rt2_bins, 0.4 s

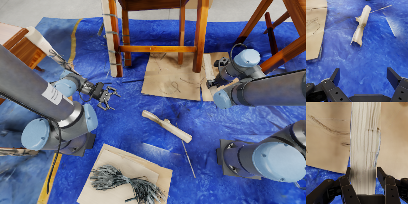R 407 -351 122, 15 4 -99, 20 -98 -1, 53. L 243 246 111, -16 -75 -64, -98 20 1, 88. Camera -12 -47 812, 37 9 -92, 11 -99 -5

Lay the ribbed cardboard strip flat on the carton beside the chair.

0 181 122 103 126 131 111 219 118 63 96 118 130 98 0
